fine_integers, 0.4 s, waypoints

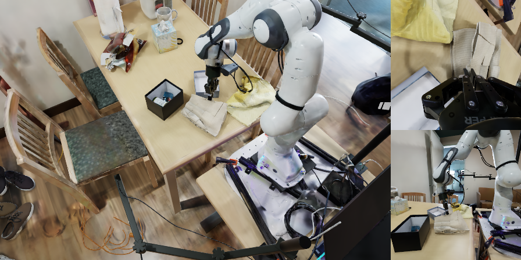R 414 48 72, -35 33 -87, -37 81 46, 9. Camera -266 616 1133, 45 -31 -84, -57 -82 0
41385,4843,7203,6608,-27238,-6093,890

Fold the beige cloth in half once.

42644,5442,8432,6928,-27377,-6627,4157
